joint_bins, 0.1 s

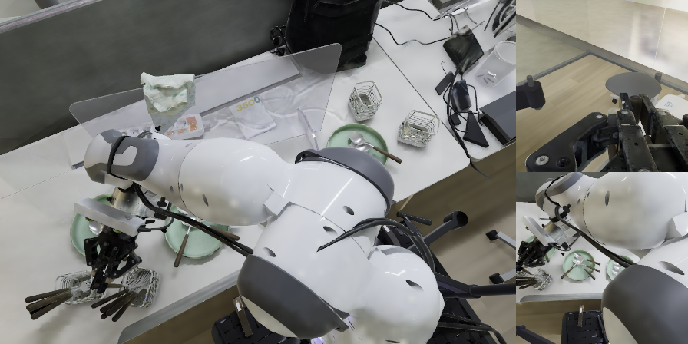R joints 19 20 10 -117 67 96 42, 330 456 301, -64 71 -29, 75 66 -2, 15. Camera 138 173 1039, 34 -17 -92, -45 -89 0

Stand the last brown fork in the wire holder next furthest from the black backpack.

128 131 128 129 128 129 125 0
